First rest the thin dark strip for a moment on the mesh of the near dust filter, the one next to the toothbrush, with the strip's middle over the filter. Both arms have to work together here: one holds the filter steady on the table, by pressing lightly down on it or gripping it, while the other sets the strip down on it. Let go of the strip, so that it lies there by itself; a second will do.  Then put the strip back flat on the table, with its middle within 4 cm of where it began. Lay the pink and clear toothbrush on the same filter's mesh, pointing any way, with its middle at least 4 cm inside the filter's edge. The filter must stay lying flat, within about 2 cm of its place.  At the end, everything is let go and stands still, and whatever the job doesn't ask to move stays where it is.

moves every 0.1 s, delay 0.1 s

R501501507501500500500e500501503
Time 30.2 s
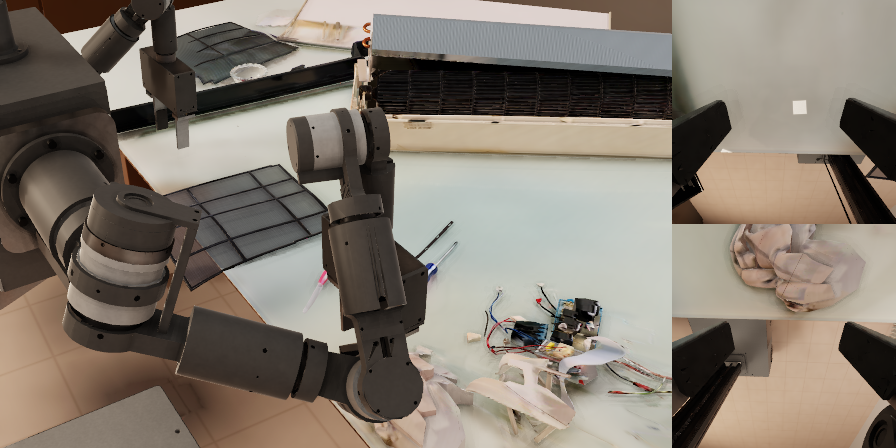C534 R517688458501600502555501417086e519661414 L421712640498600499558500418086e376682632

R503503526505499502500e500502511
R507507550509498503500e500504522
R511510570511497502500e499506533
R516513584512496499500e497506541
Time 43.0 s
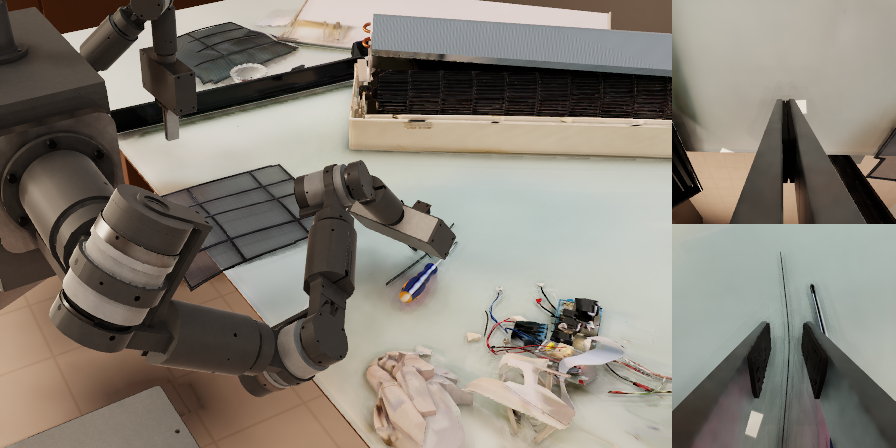C534 R544719554538576553581501441024e499680450 L420712640497600499558501419000e375681633

R500502500
R500502500
R500503500
R500503500
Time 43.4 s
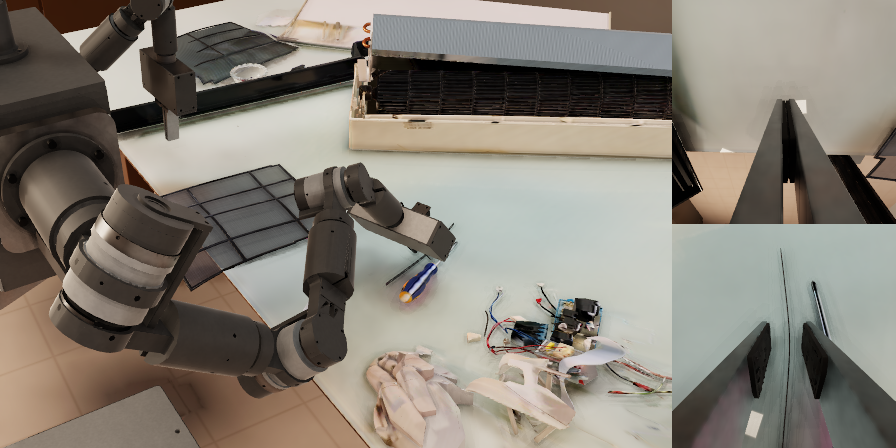C534 R544720554538576553581501441024e499680450 L420712640497600499558501419000e375681633

R500502500
R500500500
hold
hold
hold
hold
R500501500
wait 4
R501500500500500500495
R501500500500500500495
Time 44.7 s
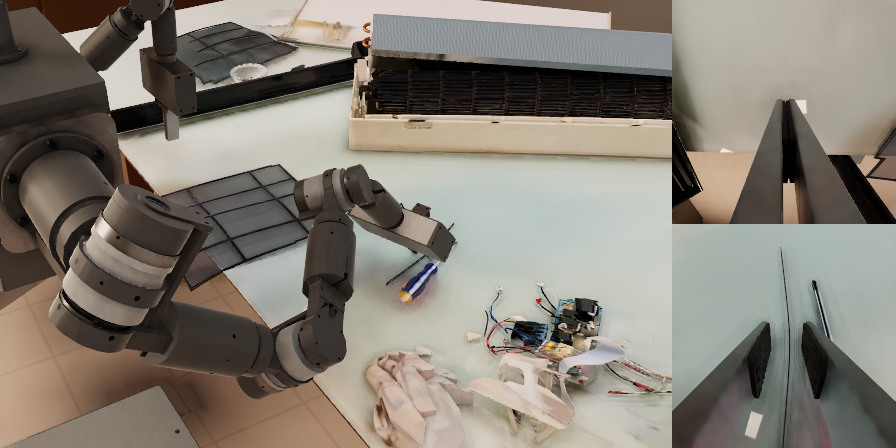C534 R544720554538576553581500441022e499680450 L420712640497600499558501419000e375681633

R500494500500500500493
R500488499500500500493
R500471500500500500493
R500456500500500500494
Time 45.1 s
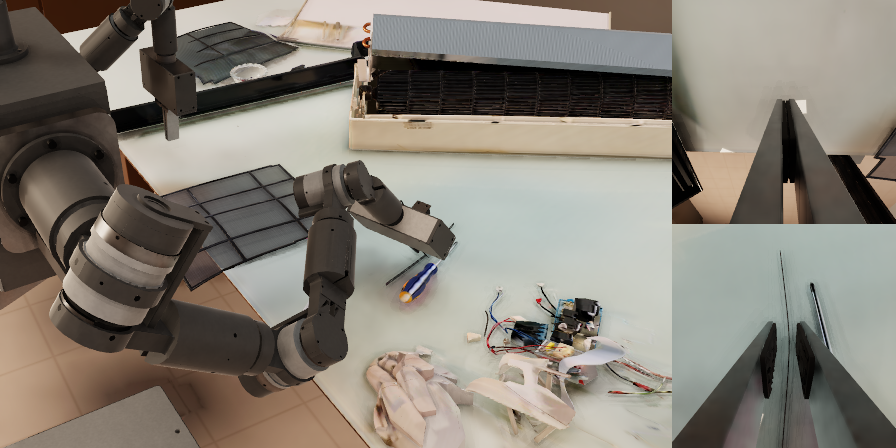C534 R544717554538576552580501441012e499679451 L420712640497600499558501419000e375681633

R501473500500500500495
R500494501500500500495
hold
hold
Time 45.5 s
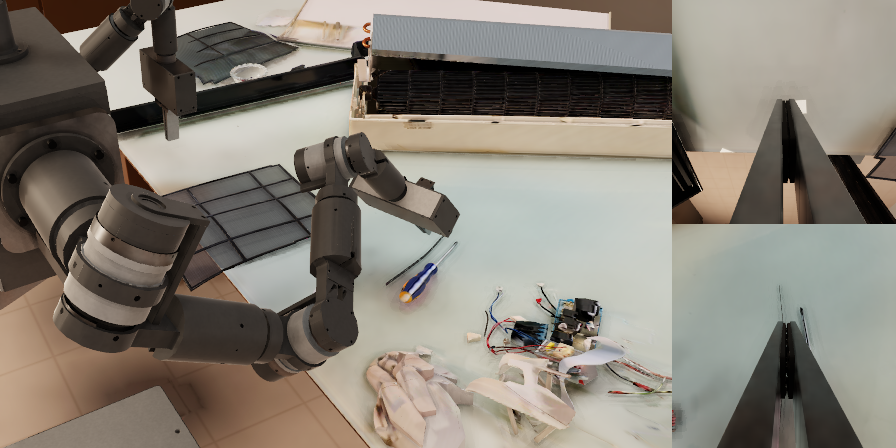C534 R544707554539576553580501440000e502676452 L420712640497600499558501419000e375681633

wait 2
R501505500500500500522
R502510500500500500522
R501507500500499500506
R500506500
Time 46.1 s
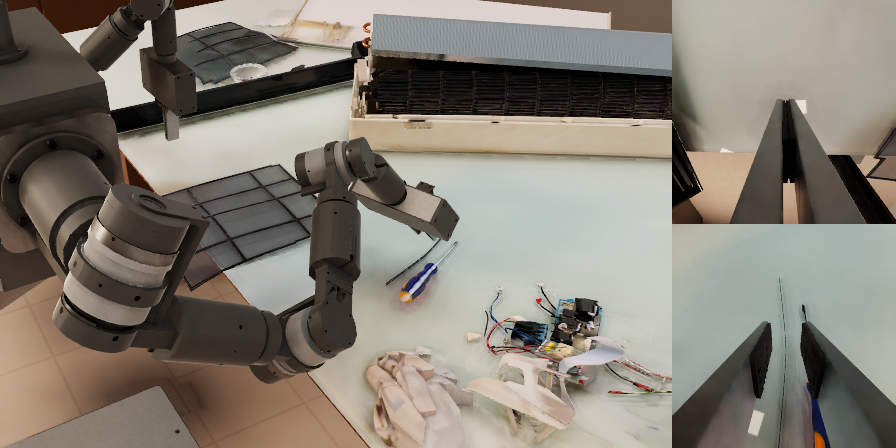C534 R544709554538576553580501441022e501676452 L420712640497600499558501419000e375681633

R499508500
R500509500
R500508500
R500506500
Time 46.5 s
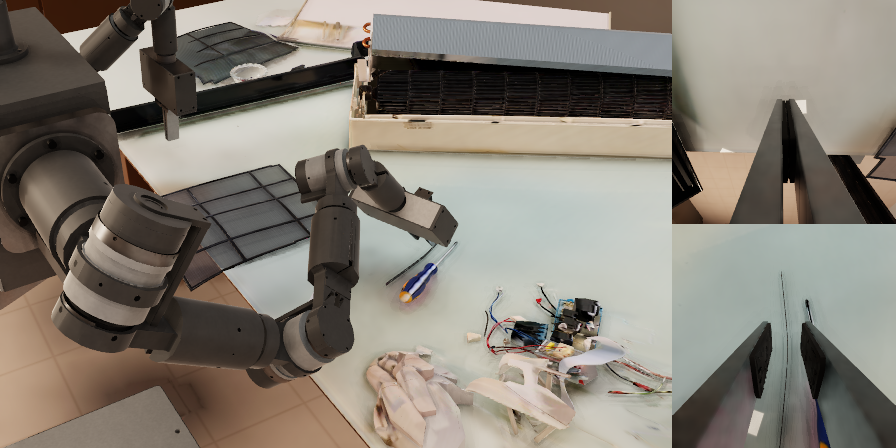C534 R544713554538576553581501441022e501678451 L420712640497600499558501419000e375681633

R500506500
R500506500
R500505500
R500502500
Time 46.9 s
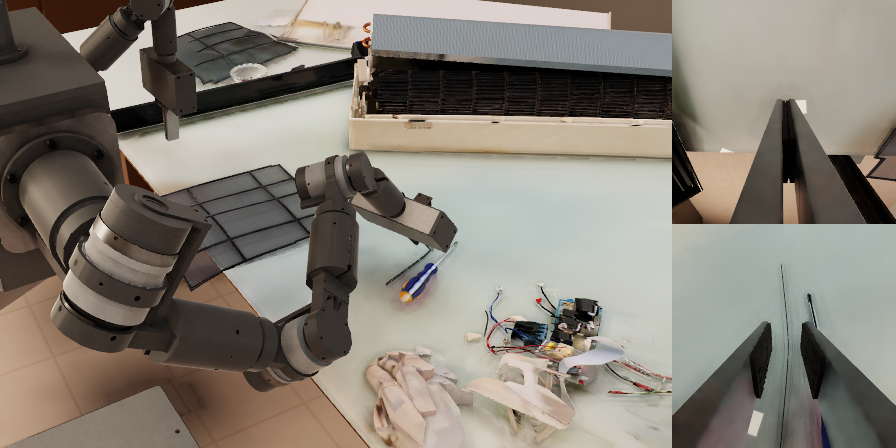C534 R544715554538576553581501441022e500678451 L420712640497600499558501419000e375681633

R500502500
R500504500
R500504500
R501503500
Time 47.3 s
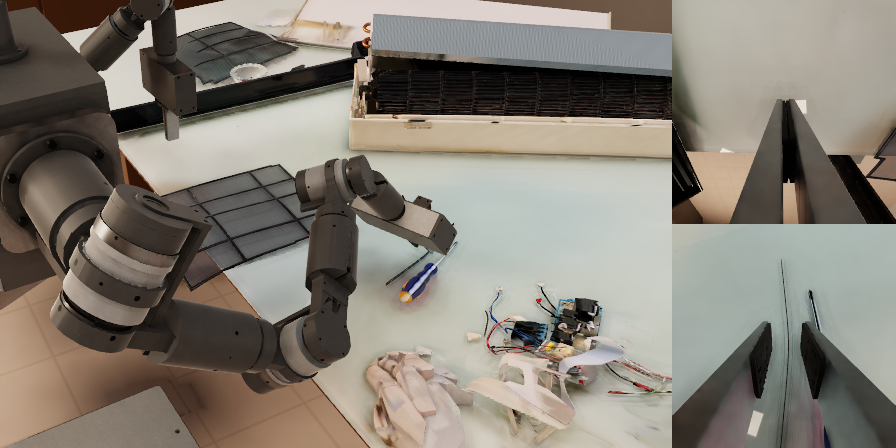C534 R544716554538576553581501441022e500679451 L420712640497600499558501419000e375681633

R500503500
R500502500
R500502500
R500502500
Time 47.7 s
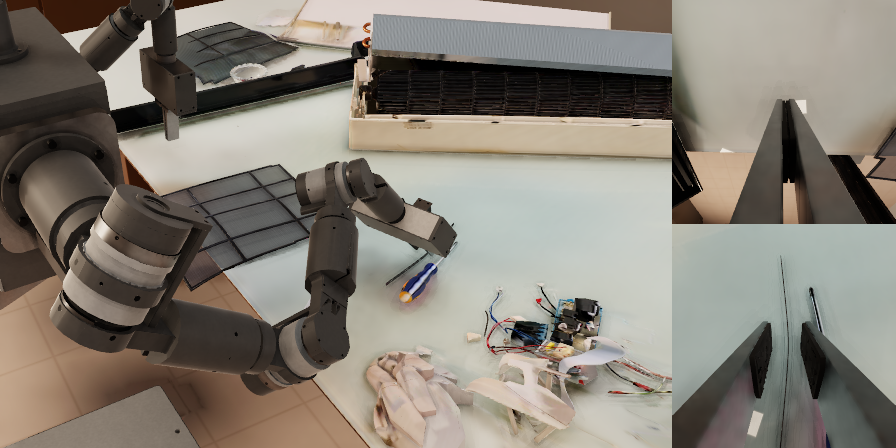C534 R544718554538576553581501441022e499679450 L420712640497600499558501419000e375681633

R500502500
R500502500
R500503500
R500502500
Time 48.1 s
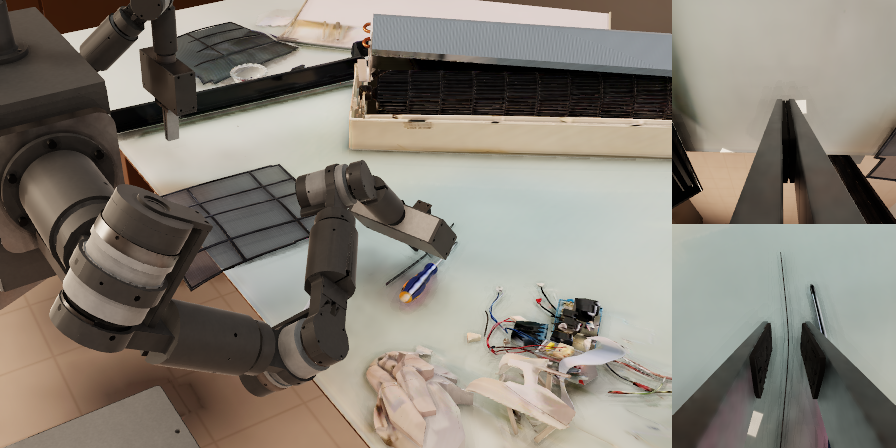C534 R544719554538576553581501442022e499680450 L420712640497600499558501419000e375681633

R500502500e503497498
R500502501e503497498
R501502500
R500502500
